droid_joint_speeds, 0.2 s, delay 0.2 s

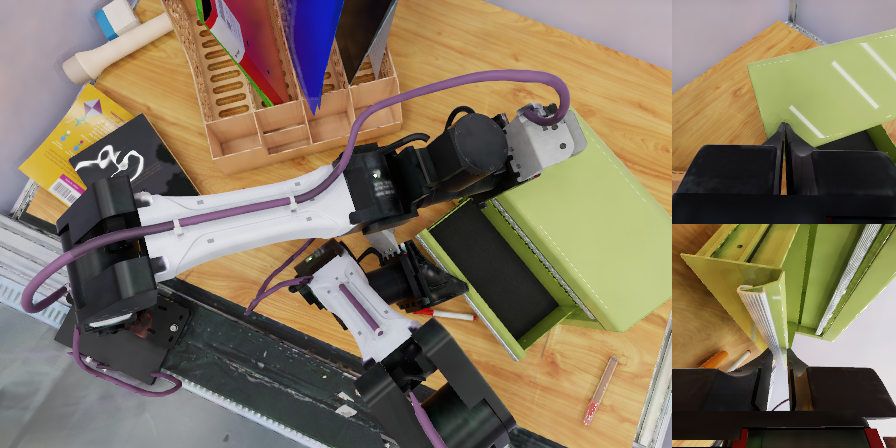R joints 62 129 75 -82 66 47, 245 -164 73, 67 -69 -28, 21 -19 96, 19. L joints -48 118 95 4 0 0, 407 -152 205, 63 -70 -34, -74 -67 1, 0. Camera 155 1 749, 15 6 -99, 40 -92 0

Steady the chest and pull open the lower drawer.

[0.20, 0.03, 0.07, -0.25, -0.23, 0.23, 0.67, 0.03, -0.28, 0.19, -0.61, -0.16, -0.17, 1.00]
